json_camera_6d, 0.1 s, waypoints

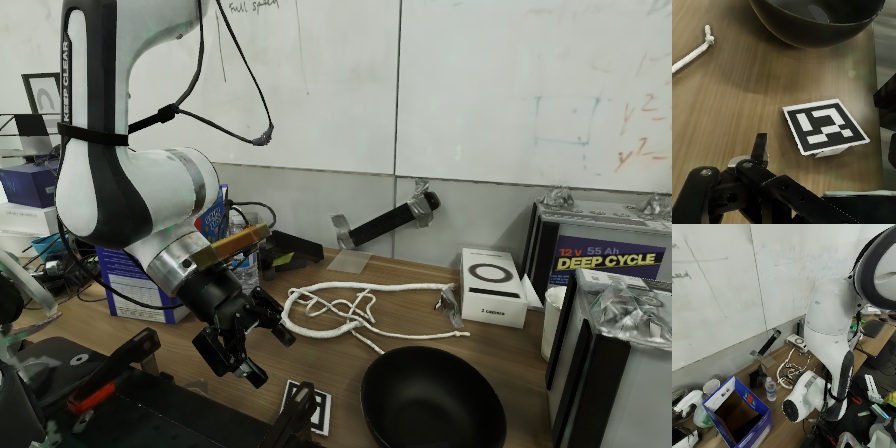R -80 196 469, 71 71 -4, -28 23 -93, 84. Camera 416, -3 -94 -34
{"arm": {"position": [-0.080, 0.196, 0.469], "rotation": [0.652, -0.669, -0.357, -0.278, 0.227, -0.933], "gripper": 0.084}}

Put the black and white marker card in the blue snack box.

{"arm": {"position": [-0.074, 0.216, 0.466], "rotation": [0.652, -0.663, -0.368, -0.285, 0.236, -0.929], "gripper": 0.084}}
